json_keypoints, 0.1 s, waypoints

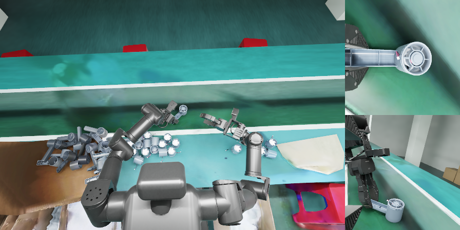R 488 -224 199, 53 81 -27, 5 -34 -94, 108. L 564 -60 16, 29 -29 -91, -70 -71 0, 32. Camera 21 -50 1202, 44 0 -90, -3 -100 -2
{"right": {"points": [424.9, -320.4, 230.7, 485.0, -201.8, 258.7, 491.7, -245.7, 138.9]}, "left": {"points": [529.0, -25.5, 125.1, 545.4, -78.7, 15.6, 582.1, -41.6, 15.6]}}

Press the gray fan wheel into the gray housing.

{"right": {"points": [423.7, -320.9, 230.7, 484.5, -202.6, 258.8, 491.2, -246.6, 139.0]}, "left": {"points": [530.2, -22.6, 122.9, 541.6, -80.4, 13.1, 588.9, -32.3, 13.4]}}
